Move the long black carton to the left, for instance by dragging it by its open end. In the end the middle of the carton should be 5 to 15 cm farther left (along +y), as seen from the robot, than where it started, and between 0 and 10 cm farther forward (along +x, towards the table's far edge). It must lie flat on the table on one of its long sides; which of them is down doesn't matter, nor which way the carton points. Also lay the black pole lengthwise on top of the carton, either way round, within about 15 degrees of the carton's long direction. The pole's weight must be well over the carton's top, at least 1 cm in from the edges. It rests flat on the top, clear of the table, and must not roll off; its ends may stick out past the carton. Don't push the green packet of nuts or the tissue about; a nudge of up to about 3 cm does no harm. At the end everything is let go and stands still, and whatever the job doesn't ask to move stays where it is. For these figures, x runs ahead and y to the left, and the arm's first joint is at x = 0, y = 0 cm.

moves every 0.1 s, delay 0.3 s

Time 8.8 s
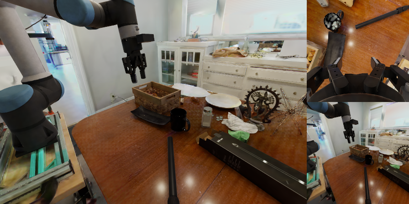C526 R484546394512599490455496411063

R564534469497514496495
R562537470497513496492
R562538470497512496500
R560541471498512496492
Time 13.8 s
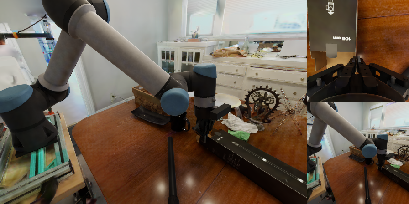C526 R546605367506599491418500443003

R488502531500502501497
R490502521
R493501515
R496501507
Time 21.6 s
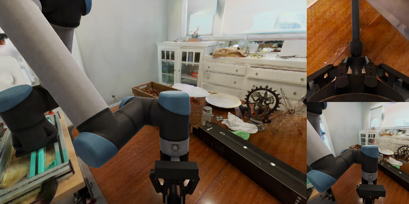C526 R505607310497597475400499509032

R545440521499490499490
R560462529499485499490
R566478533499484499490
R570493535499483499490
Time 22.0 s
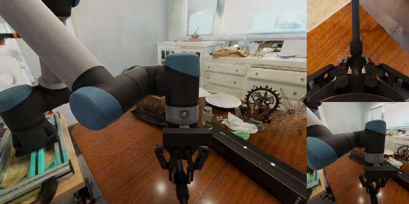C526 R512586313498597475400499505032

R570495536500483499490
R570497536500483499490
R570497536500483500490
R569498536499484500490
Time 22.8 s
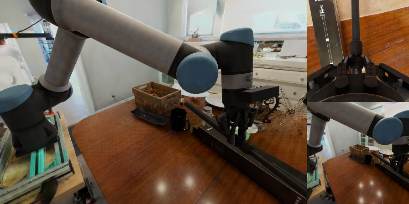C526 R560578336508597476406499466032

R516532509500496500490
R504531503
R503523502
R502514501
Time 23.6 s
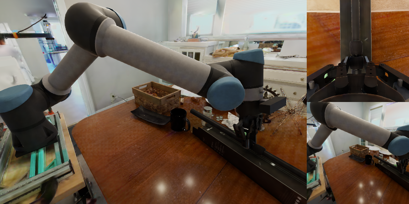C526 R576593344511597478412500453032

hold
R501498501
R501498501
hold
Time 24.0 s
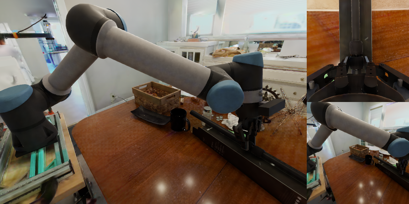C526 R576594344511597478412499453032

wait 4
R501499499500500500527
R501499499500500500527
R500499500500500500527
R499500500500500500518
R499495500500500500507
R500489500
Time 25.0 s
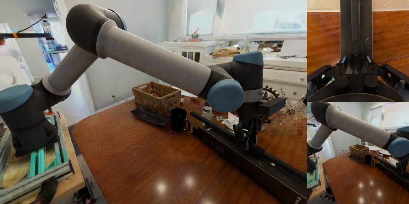C526 R577594344512597478412500453047

R500473500500500500507
R500461501500500500506
R496445507500500499515
R493438512500500499510
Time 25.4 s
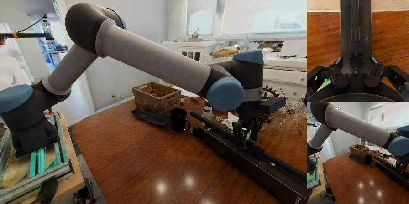C526 R577592344511597478412499453061

R491440515500500499516
R492449515500500500506
R494465511500500500508
R496475508
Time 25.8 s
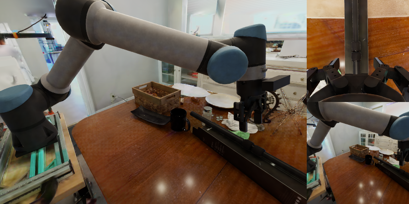C526 R575574347512597478412500453077

R498488503
R500493502
R500497501
R500497501
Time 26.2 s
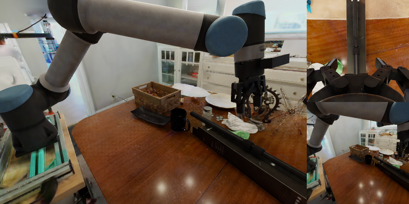C526 R573563350512597478412500453085

hold
hold
hold
hold
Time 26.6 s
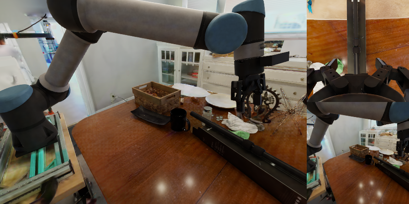C526 R573562351512597478412500453085

hold
hold
hold
hold
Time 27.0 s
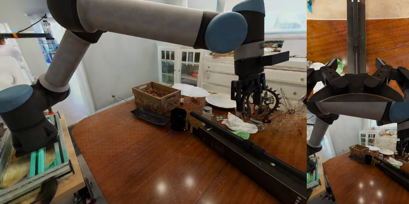C526 R573561351512597478412500453085

hold
hold
hold
hold
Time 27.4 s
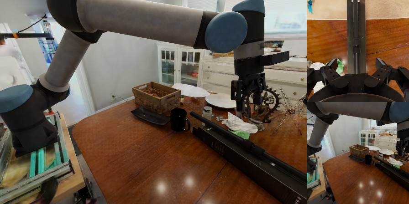C526 R573561351512597478412500453085

hold
hold
hold
hold
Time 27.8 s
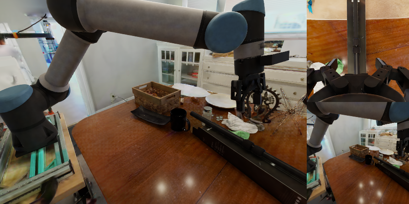C526 R573561351512597478412500453085

done
